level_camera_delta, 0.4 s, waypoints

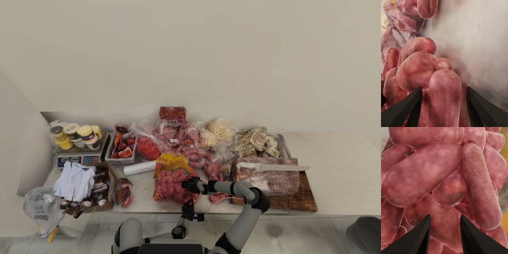R -40 1099 504, -62 73 30, 2 -37 93, 32. L -14 1175 415, 33 38 86, 5 91 -42, 49. Camera 1206, -1 73 69, 100 2 0

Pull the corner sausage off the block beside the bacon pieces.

R502505500500500499499 L498501503500500500494
